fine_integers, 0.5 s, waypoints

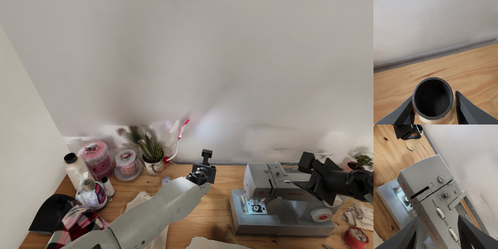R 499 -282 391, 65 31 -69, 72 -54 44, 44. L 719 -33 153, 78 -24 -58, -28 -96 1, 44. Base. Camera 153 62 857, 79 0 -61, 1 -100 1
49935,-28216,39121,24031,14670,12053,4361,71902,-3296,15335,26440,-3719,13643,4350,0,0,0

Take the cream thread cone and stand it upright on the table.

52951,-31199,39121,23433,16075,9402,3634,72903,-3490,10335,26628,-3647,13723,2767,0,0,0
